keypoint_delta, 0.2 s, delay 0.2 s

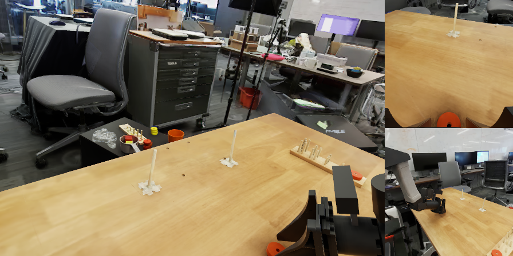R 212 367 302, -82 42 39, 43 0 90, 53. Camera 385, 6 43 90, 99 -13 0

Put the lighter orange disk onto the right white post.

R501504499503503504499502496
